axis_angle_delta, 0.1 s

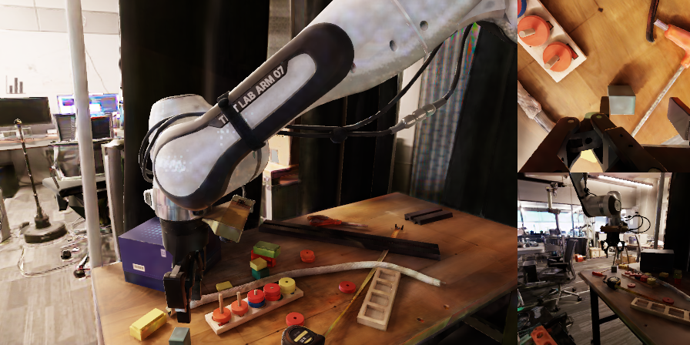R 568 228 103, -1 1 -100, -65 76 2, 54. Camera 121 479 461, 71 -66 -25, -69 -73 -3

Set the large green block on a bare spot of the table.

position: 2.5 1.2 -1.4; rotation: -0.33 -0.32 0.89 2.2; gripper: 5.4
